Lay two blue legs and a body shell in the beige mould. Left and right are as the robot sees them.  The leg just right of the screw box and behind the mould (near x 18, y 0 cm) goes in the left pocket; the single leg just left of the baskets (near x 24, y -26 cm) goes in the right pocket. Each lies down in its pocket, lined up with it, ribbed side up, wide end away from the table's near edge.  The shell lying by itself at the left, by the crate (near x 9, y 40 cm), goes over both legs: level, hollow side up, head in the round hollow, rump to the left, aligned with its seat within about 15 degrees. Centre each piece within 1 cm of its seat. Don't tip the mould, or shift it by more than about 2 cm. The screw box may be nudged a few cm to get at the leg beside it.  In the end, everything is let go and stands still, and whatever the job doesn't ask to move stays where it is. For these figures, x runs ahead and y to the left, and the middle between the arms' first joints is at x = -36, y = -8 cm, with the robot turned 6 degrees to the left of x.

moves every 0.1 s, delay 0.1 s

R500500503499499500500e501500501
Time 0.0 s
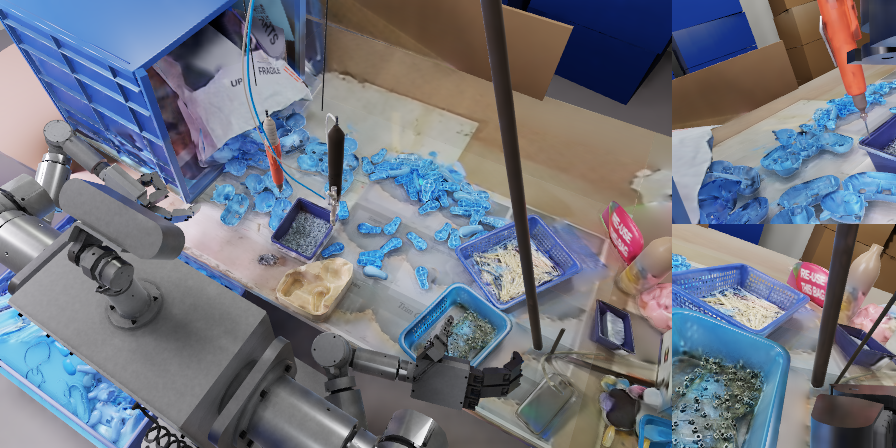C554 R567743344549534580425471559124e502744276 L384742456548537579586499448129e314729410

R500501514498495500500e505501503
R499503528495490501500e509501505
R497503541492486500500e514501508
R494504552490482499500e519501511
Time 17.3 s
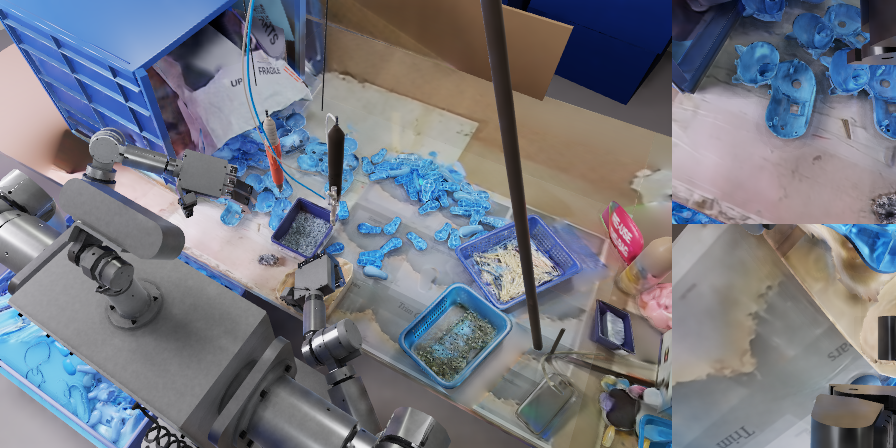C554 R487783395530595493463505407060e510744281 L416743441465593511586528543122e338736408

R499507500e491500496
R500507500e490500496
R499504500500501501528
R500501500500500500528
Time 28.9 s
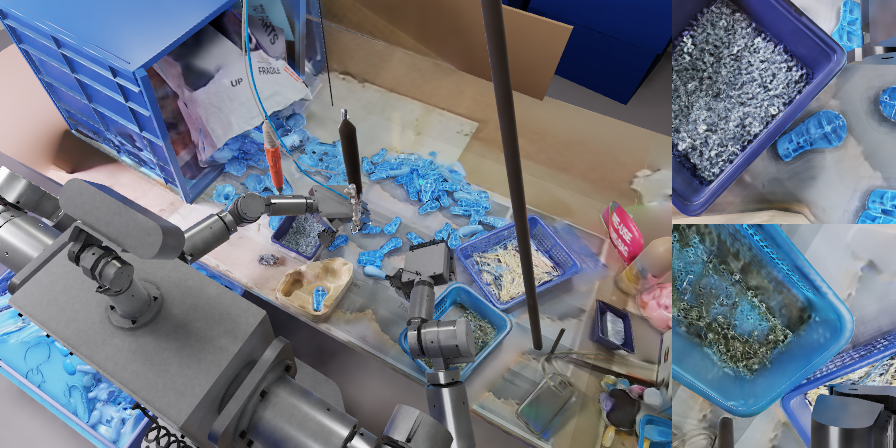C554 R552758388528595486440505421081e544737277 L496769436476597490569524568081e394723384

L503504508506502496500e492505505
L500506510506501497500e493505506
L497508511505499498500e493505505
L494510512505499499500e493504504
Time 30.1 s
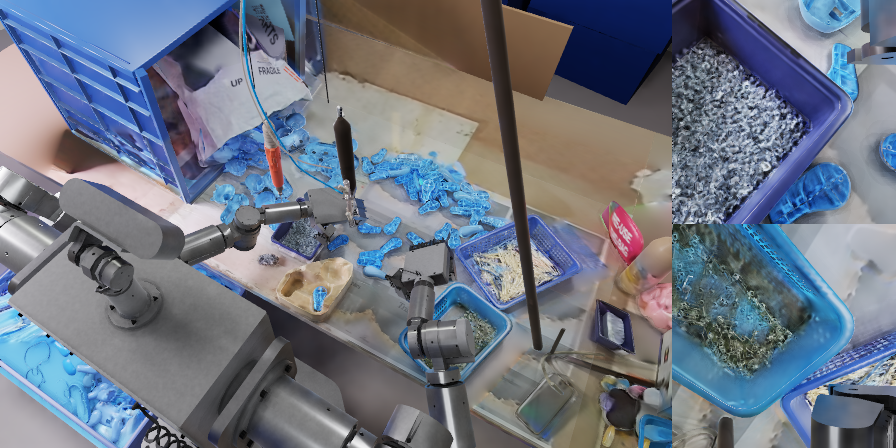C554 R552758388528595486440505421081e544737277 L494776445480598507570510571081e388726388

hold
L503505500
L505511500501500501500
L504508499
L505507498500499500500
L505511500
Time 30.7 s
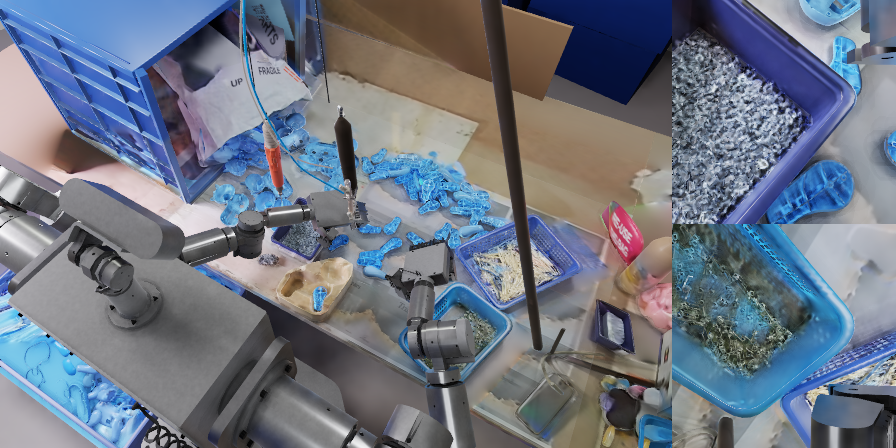C554 R552758388528595486440505421081e544737277 L495779445478597509570509571081e391724388

L504508497
L503508498
L502512500500500501500
L502508498
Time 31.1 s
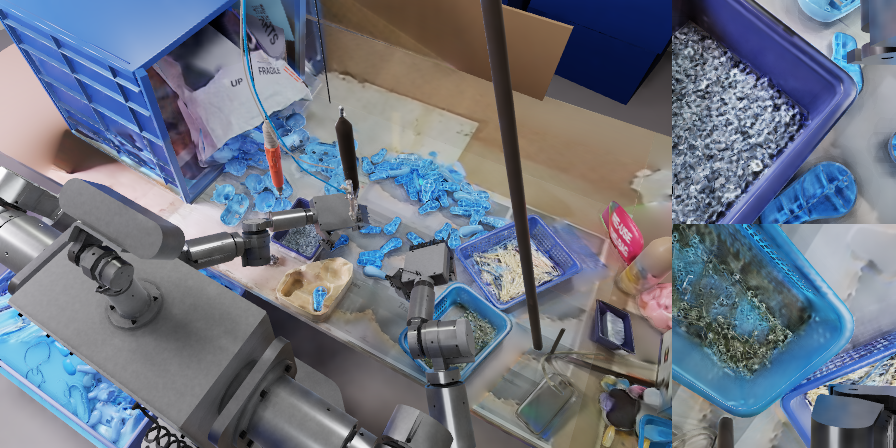C554 R552758388528595486440505421081e544737277 L496783445477597510570509571082e396720386

L501507499
L500510501
L500509500
L500507500
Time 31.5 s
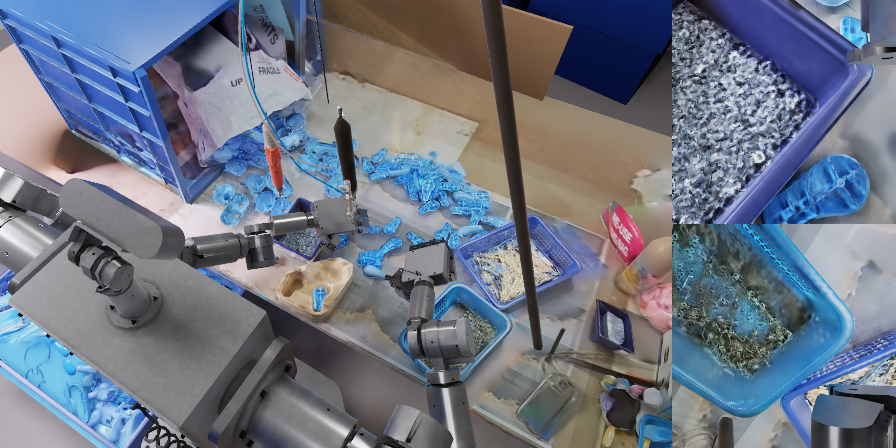C554 R552758388528595486440505421081e544737277 L496787445477597510570510571082e400717386

L498508501
L498508501
L499506501
L499504502
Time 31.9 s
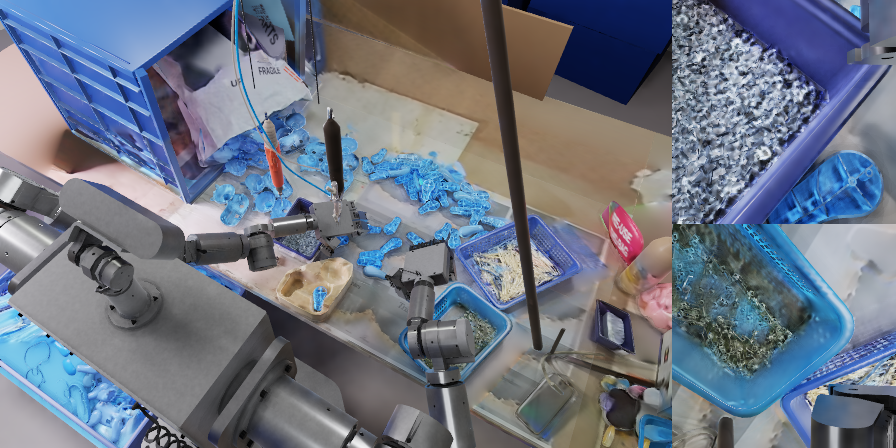C554 R552758388528595486440505421081e544737277 L496791446477597509570510571082e401715388

L498504502
L497504502
L497504502
L498504503
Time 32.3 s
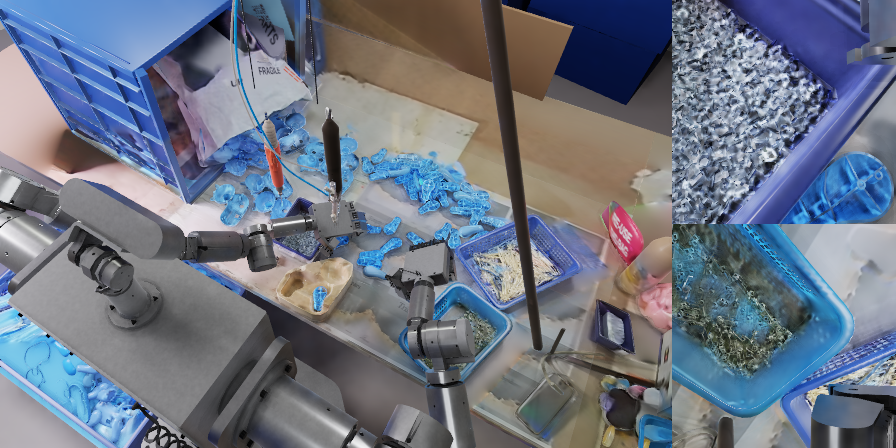C554 R552758388528595486440505421082e544737277 L495792446477597509570510571082e401714390

L498504502
L498503502
L498503502
L498502502
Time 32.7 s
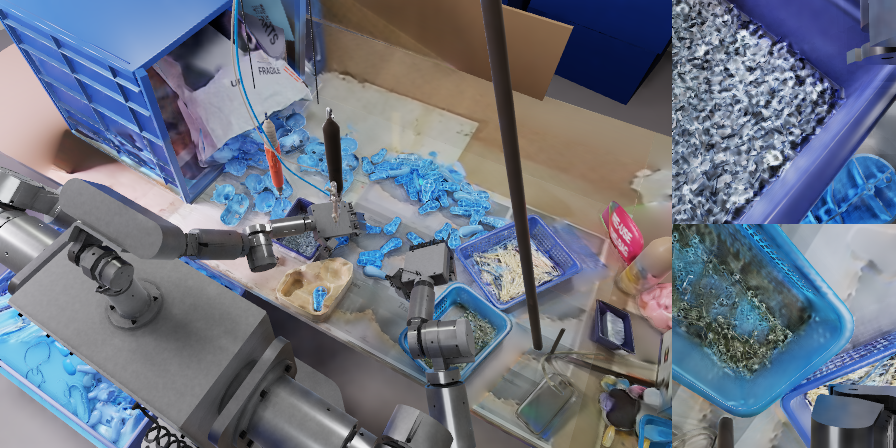C554 R552758388528595486440505421082e544737277 L495793447478597509570509571082e402714392

L498502502
L498502501
L499502501
L499502501
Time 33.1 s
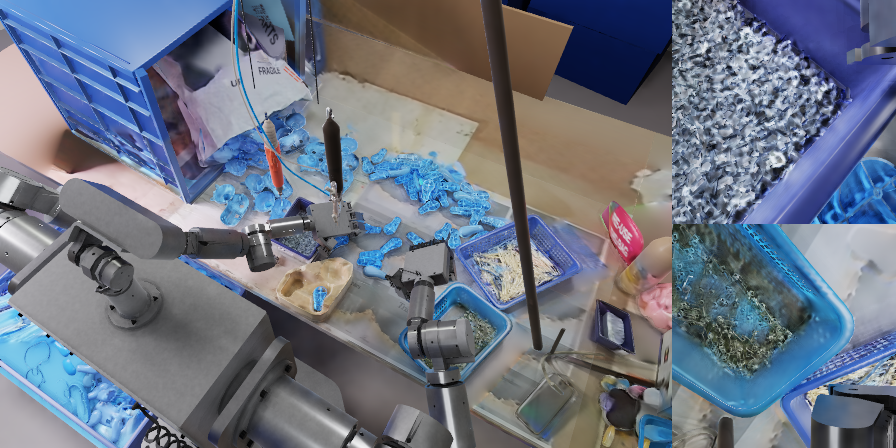C554 R552758388528595486440505421082e544737277 L494794447478597509570509571082e402713393

hold
L500502500
L500503500
L501502500
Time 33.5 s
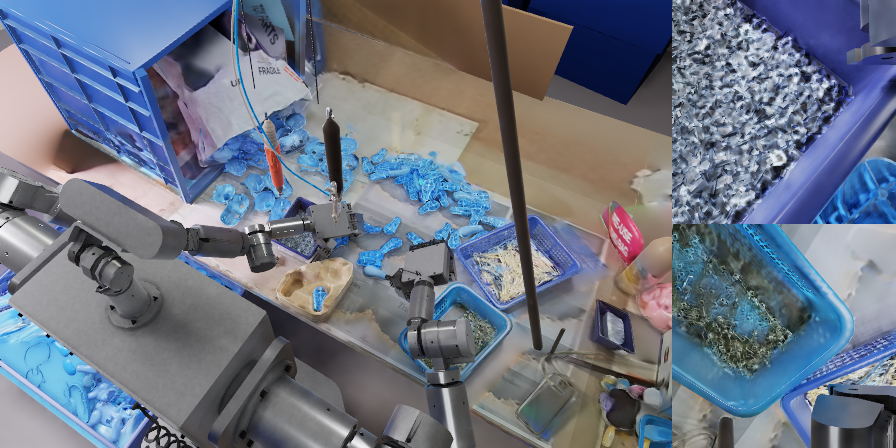C554 R552758388528595486440505421082e544737277 L494795447478597510570509571082e402712395

L501502500
hold
L500502500
L500503500
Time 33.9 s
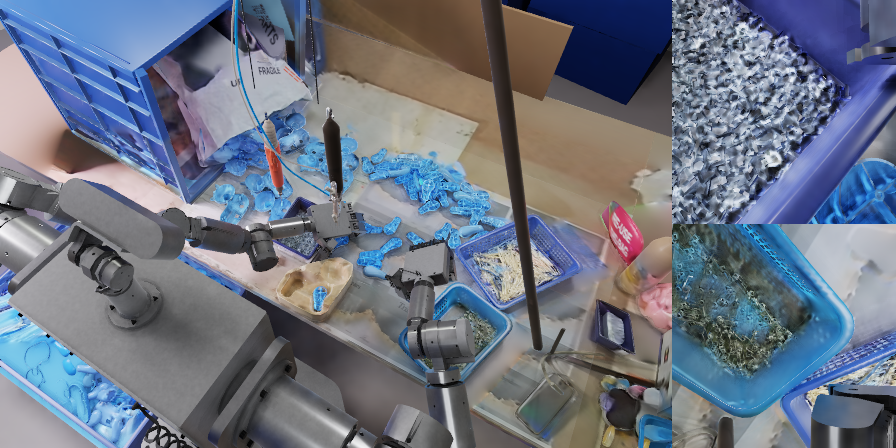C554 R552758388528595486440505421082e544737277 L494795448479597509570508571081e404709398

L500503500
L500502499
hold
hold
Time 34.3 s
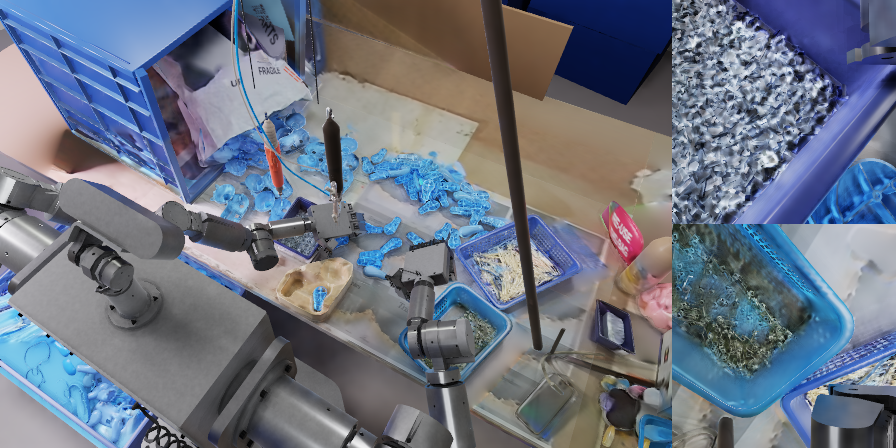C554 R552758388528595486440505421082e544737277 L495795448479597510570508571081e404708400

hold
hold
hold
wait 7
L499502500500500500477
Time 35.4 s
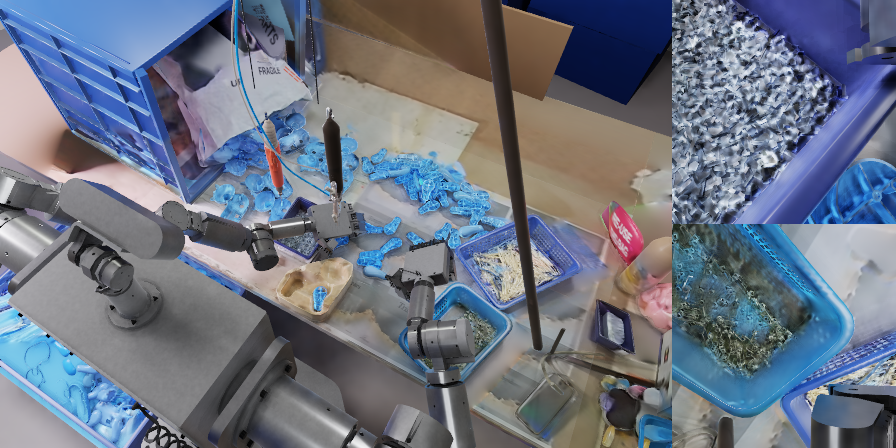C554 R552758388528595486440505421082e544737277 L495795448479597510570508571081e404708400

L499502500500500500478
hold
hold
hold
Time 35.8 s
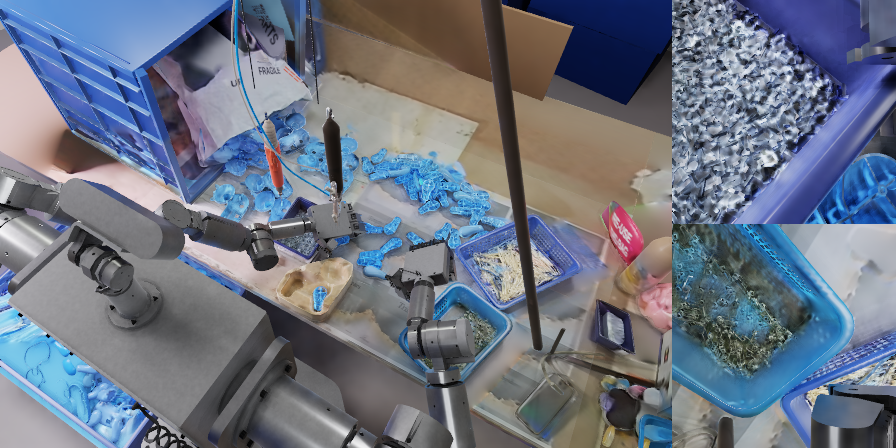C554 R552758388528595486440505421082e544737277 L495795448479597510570508571063e404708401

hold
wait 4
L501496498
L503490497
L502493497e500511471
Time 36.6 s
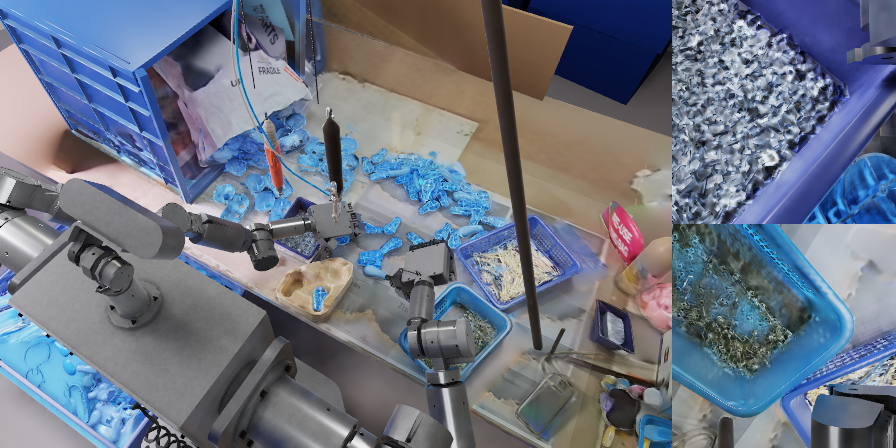C554 R552758388528595486440505421082e544737277 L494795448479597508569509572062e404709398

L504491496
L504488496
L502492497
L502493497
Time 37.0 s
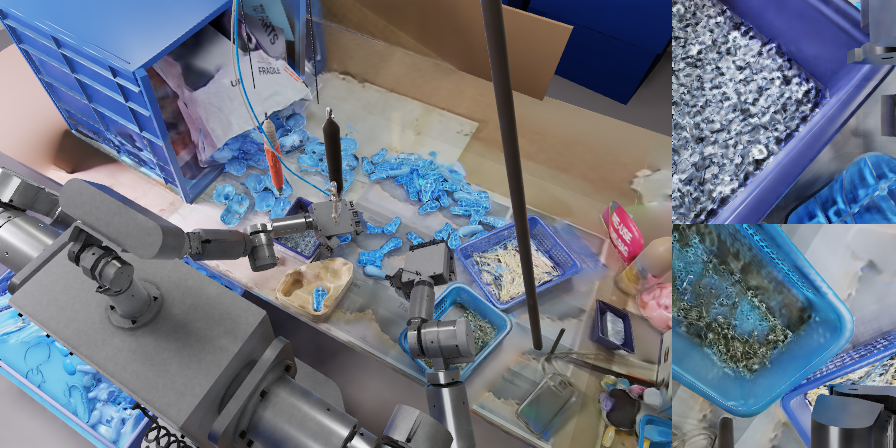C554 R552758388528595486440505421082e544737277 L496791446479597509570509571062e404712388

L503489497
L502492498
L500492499
L500489498e491511491
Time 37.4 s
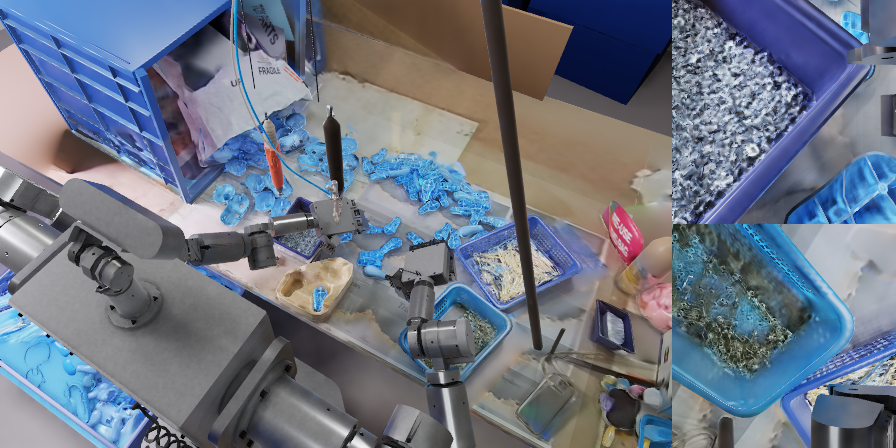C554 R552758388528595486440505421082e544737277 L496788445478597508569509571062e404713384

L500492499e491510496
L499492499
L499488498
L499492499
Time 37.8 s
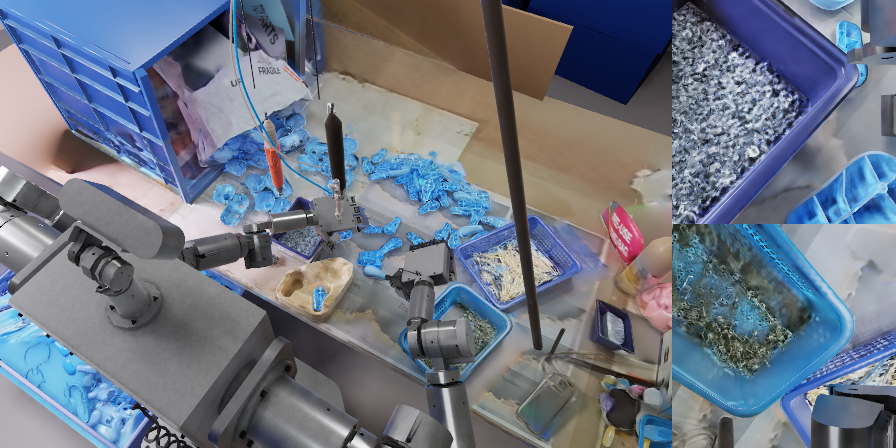C554 R552758388528595486440505421082e544737277 L496784444478597508569510572062e401717381

L499493499
L499488497
L499492498e490509500
L498492498e490509501
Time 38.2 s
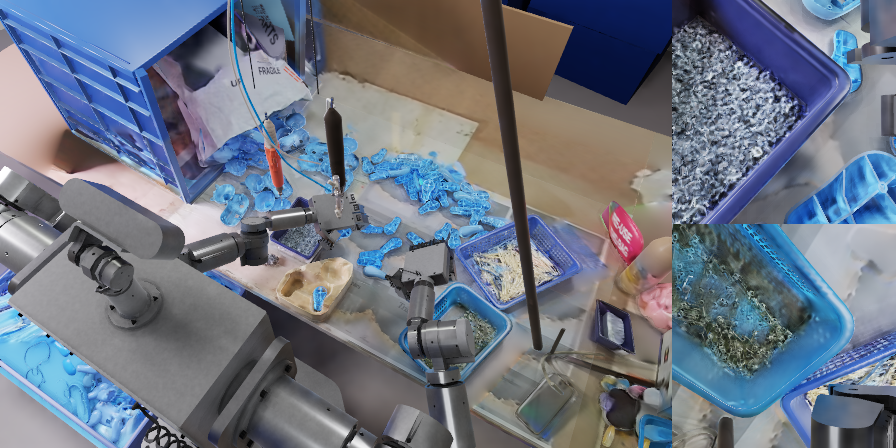C554 R552758388528595486440505421082e544737277 L496779443478597508569510571062e399719378

L497489498
L498492499
L499492497
L498489496
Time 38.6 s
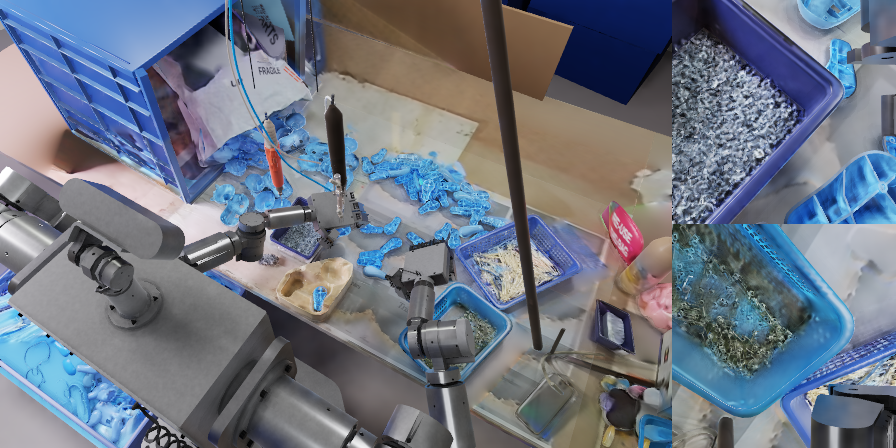C554 R552758388528595486440505421082e544737277 L495776442478597509569510571062e397721377

L499492498
L500498499e496504502
Le495504504
hold
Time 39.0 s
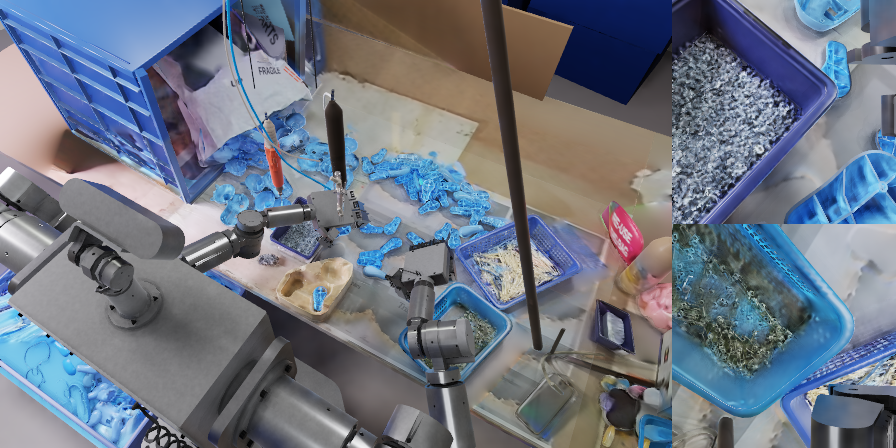C554 R552758388528595486440505421082e544737277 L495773441478597509570510571062e397721375

hold
hold
hold
hold
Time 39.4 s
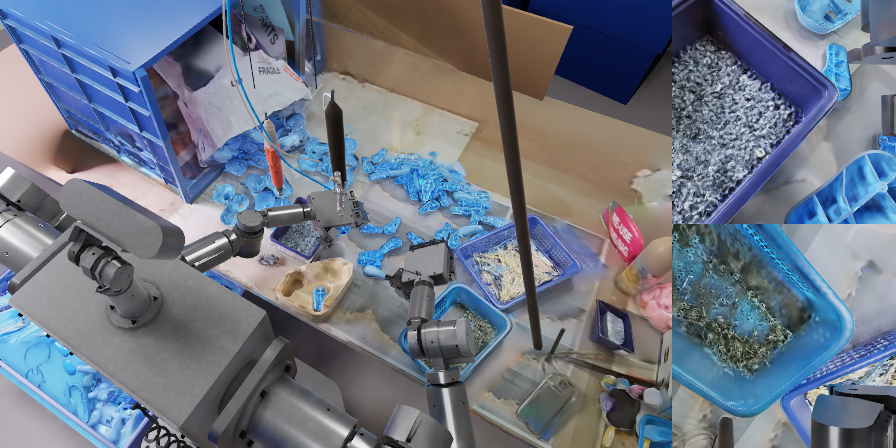C554 R552758388528595486440505421082e544737277 L495773441478597509570509571062e396722375

L498502498e498501497
L492506492501499501500e494505489
L484512483e488510478
L478516475501498501500e482512469
L472517469501497501500e477511462
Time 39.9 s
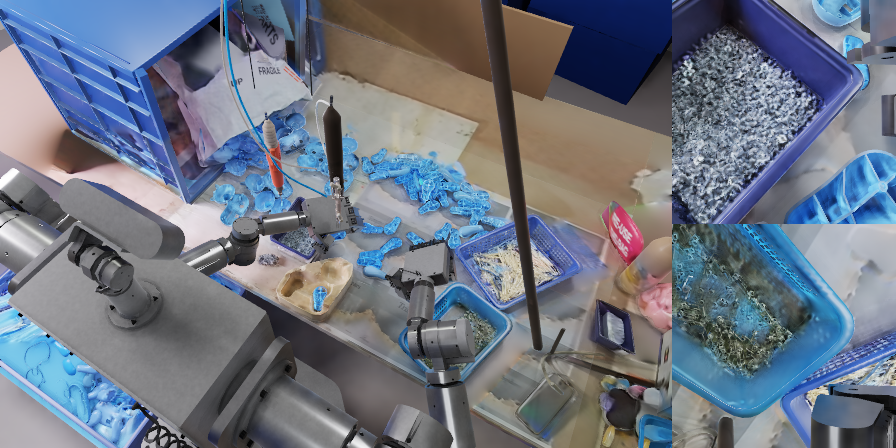C554 R552758388528595486440505421082e544737277 L491776437477597510568509572062e393724369

L468514463500496500500e474509456
L466510461499496500500e472504453
L465505461499496500500e472499453
L464500464499495500500e472494454
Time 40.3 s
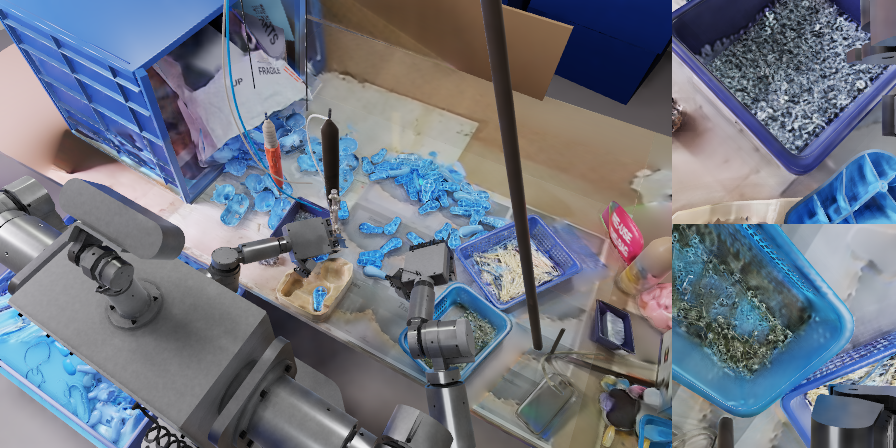C554 R552758388528595486440505421082e544737277 L478781422476597510565508576062e383727351

L467496468498495499500e475490459
L471494474498495499500e479489466
L478494481498496500500e484490475
L487497489e491493485
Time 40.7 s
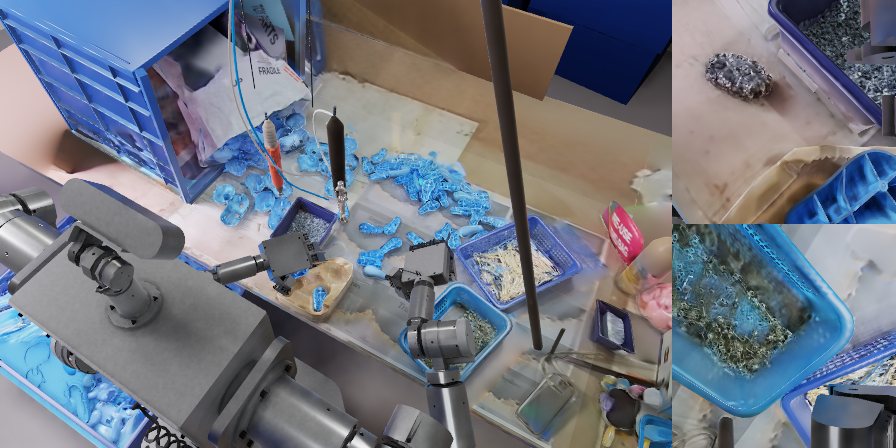C554 R552758388528595486440505421082e544737277 L465779410477597506559509580062e374724336

L495499497e497497494
hold
hold
hold
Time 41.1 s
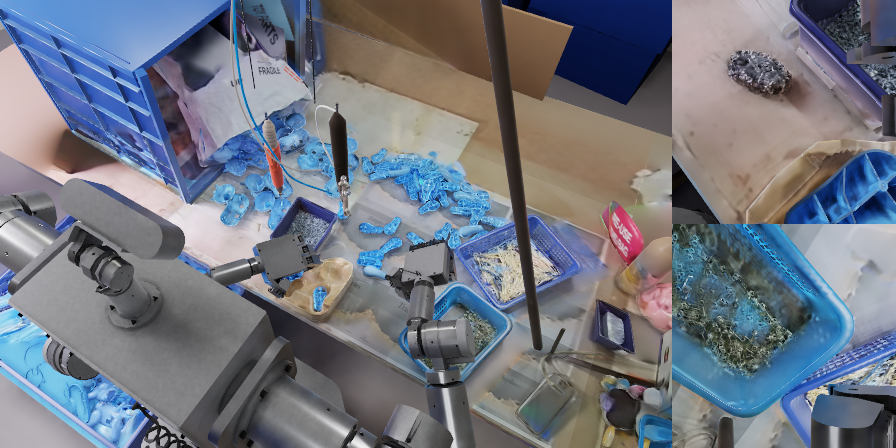C554 R552758388528595486440505421082e544737277 L463778408476597506558510581062e371723333

hold
L499505499500499500500
L498511498
L498513497500499500500e475524522
L499511498e472527531
L498509501
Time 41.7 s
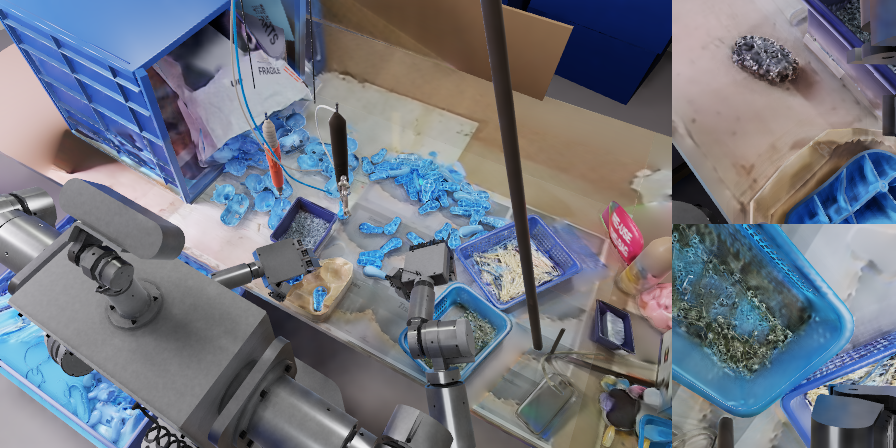C554 R552758388528595486440505421082e544737277 L463782407477597504557510582062e365729339

L498507503503500501500
L500507500e486515528
L499507501e488513527
L500506499498499500526
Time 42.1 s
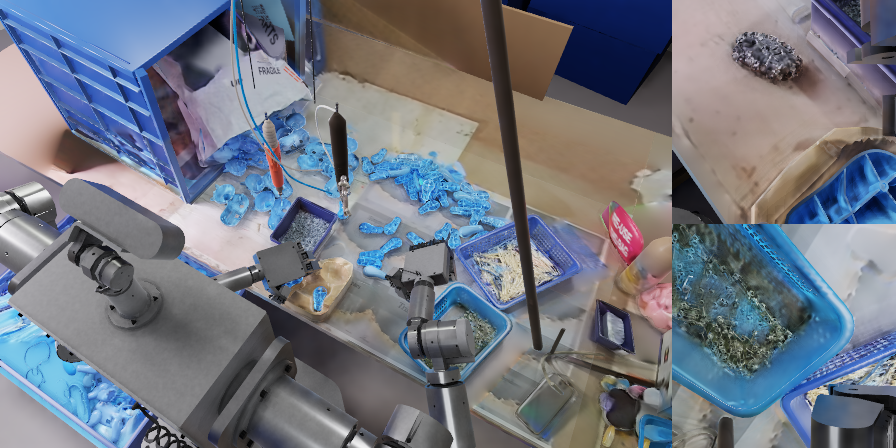C554 R552758388528595486440505421082e544737277 L463785407477597506557509582062e358735348

L499501501501500501526
L500500500500500500510
hold
hold
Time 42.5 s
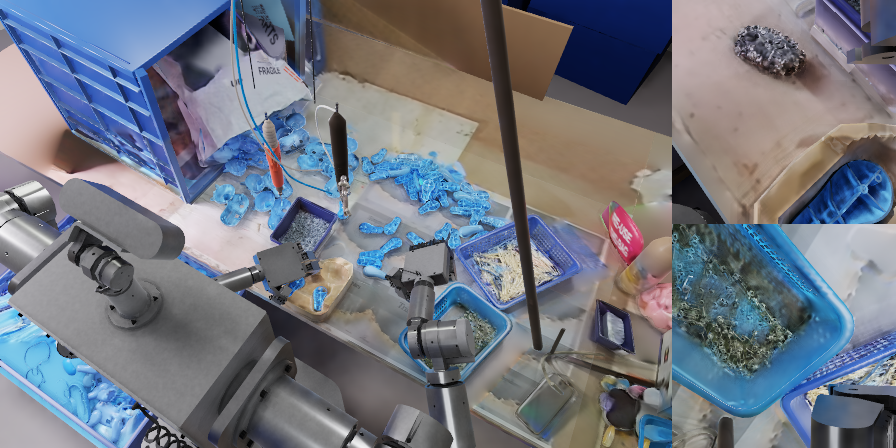C554 R552758388528595486440505421082e544737277 L462785408476597506556509582078e358736350

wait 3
L500494500
L500488500
L500486498
L499487498e523472464
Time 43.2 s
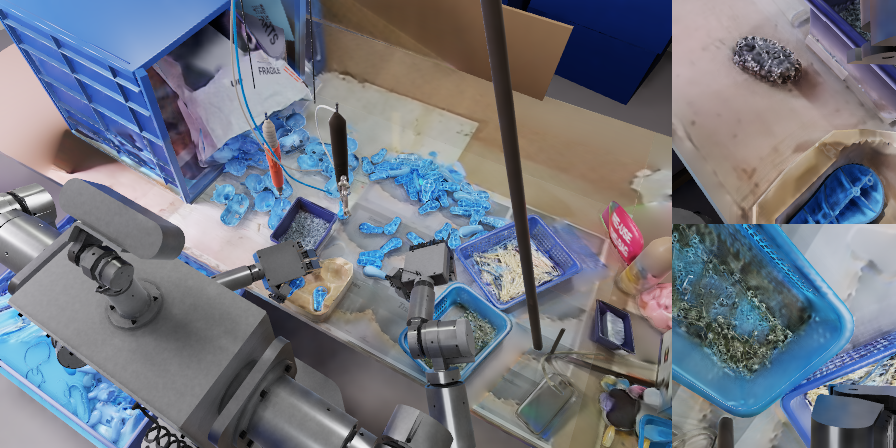C554 R552758388528595486440505421082e544737277 L462782407476597506557509582081e362731342

L496488499e516478476
L495488501
L494489501
L493489502
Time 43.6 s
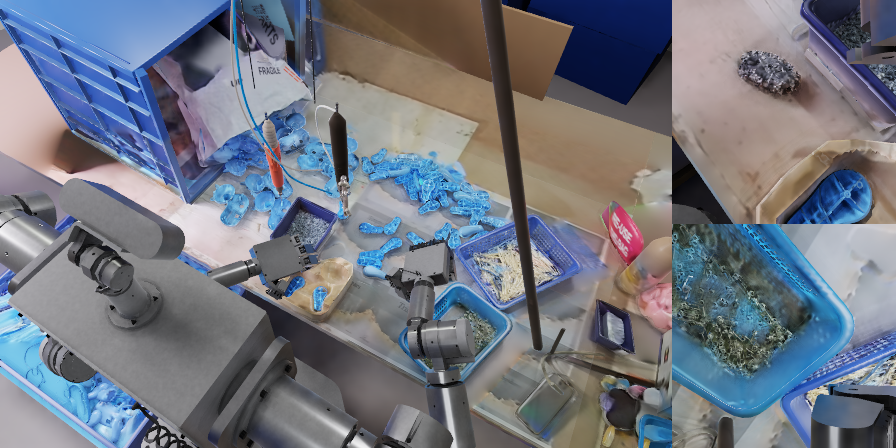C554 R552758388528595486440505421082e544737277 L461777407476597505557509582081e369722331

L492489502
L492488501e499494493
L492488501e496497495
L492489502
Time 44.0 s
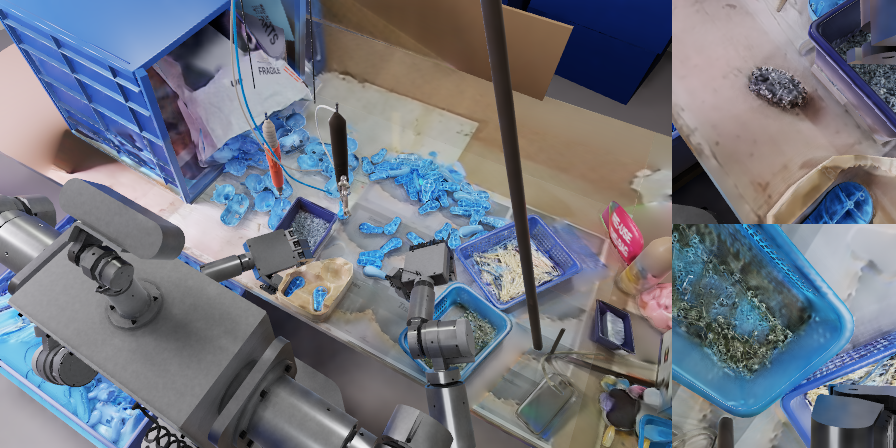C554 R552758388528595486440505421082e544737277 L458772408477597504556510582081e371718327

L492489502
L492489502
L496493501e496501499
L499498500e495505502
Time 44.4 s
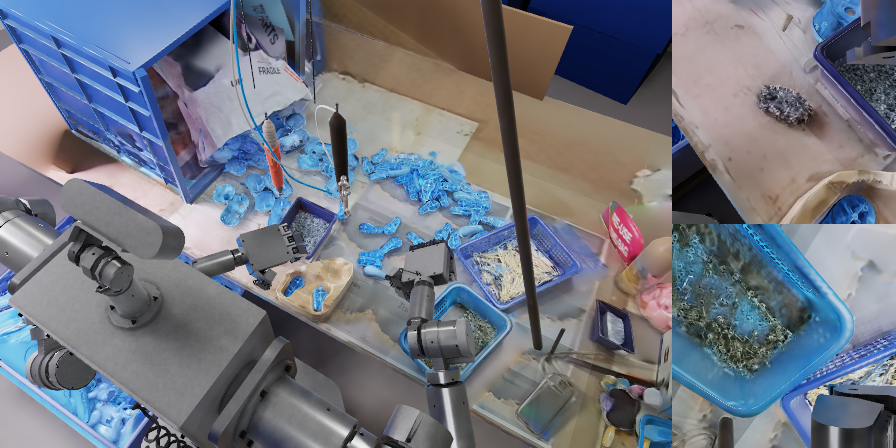C554 R552758388528595486440505421082e544737277 L455767408476597505556510582081e372715325

hold
hold
hold
L500501501e499502501
L500503504499497499500e500503503
